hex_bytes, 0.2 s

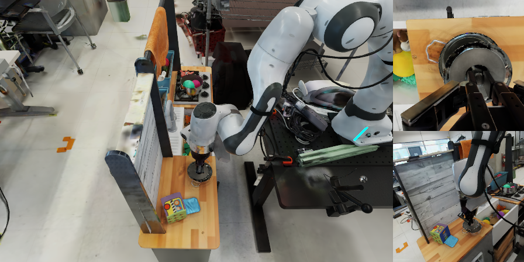R 23 829 491, -2 100 0, -3 0 -100, 18. Camera 895, 1 77 64, 100 -1 0

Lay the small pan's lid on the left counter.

81095D734800800800FEE
